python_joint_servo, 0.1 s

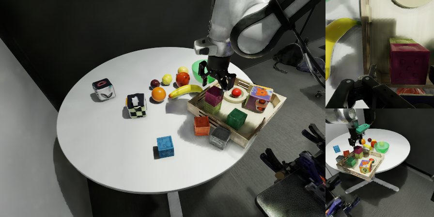R joints -15 29 30 -121 -26 147 -71, 558 156 115, 2 0 -100, -96 -27 -2, 80. Camera 163 535 554, 65 -26 -71, -44 -90 -8
arm.servo_j([-0.261, 0.508, 0.522, -2.116, -0.454, 2.562, -1.246])
arm.gripper.move(0.080)

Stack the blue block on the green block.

arm.servo_j([-0.268, 0.412, 0.595, -2.136, -0.359, 2.471, -1.207])
